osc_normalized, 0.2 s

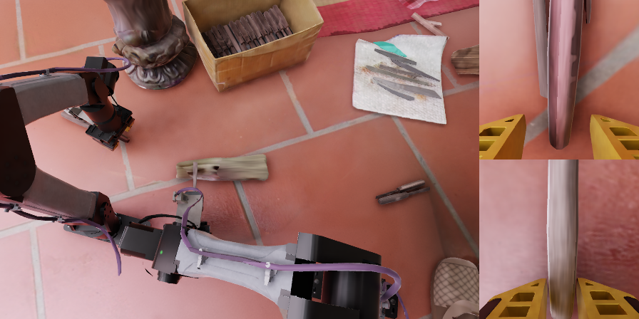R 42 98 28, 31 8 -95, 25 -97 0, 17. L 233 369 22, 1 9 -100, 98 -22 -1, 43. Camera -5 -6 709, 35 5 -94, 24 -97 3

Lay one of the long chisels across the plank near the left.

[0.000, -0.002, 0.000, -0.013, -0.001, -0.001, 1.00, -0.001, 0.002, 0.003, 0.000, -0.006, 0.002, 0.09]
